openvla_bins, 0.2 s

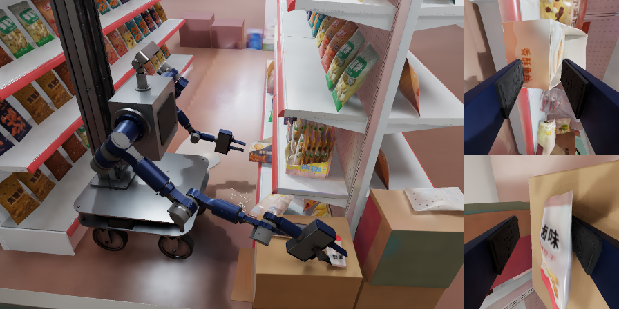R 370 360 1213, 80 51 31, -59 65 48, 52. L 68 -49 2220, 97 26 3, 23 -79 -57, 40. Head 0 48. Camera 1288, 0 -83 -56

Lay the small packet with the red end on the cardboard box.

107 118 127 127 126 125 153 126 127 130 128 127 127 117 128 128
